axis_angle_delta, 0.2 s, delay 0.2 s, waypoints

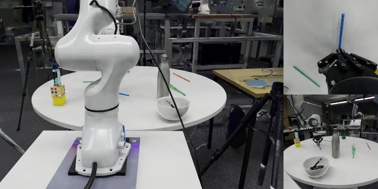R 575 48 36, 2 0 -100, -86 50 -2, 7. Camera -728 -139 478, 94 1 -34, 1 -100 0

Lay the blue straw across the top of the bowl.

position: -9.9 -10.1 7.0; rotation: 0.02 0.10 -0.99 12.7; gripper: 0.0
